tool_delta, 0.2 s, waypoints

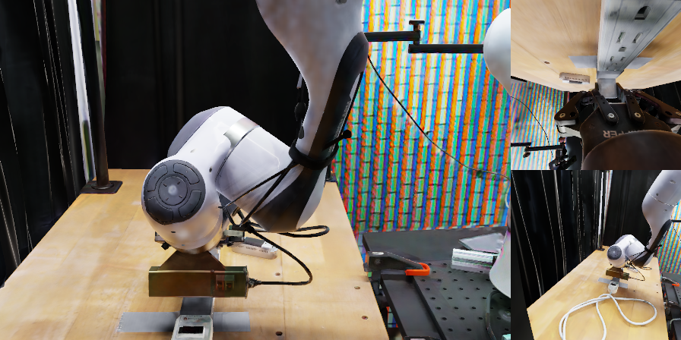R -84 419 808, 1 59 80, -100 0 1, 42. Camera 468, 0 34 94, 100 0 0

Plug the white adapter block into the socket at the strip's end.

R501500501499503499514
